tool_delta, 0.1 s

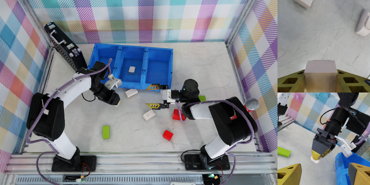R 25 757 412, -100 0 -1, -1 -50 86, 59. L -139 858 441, 44 90 -5, 76 -40 -50, 30. Camera 950, -2 87 50, 100 2 0

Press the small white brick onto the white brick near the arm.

R499501500500500500499 L517541483473521504470
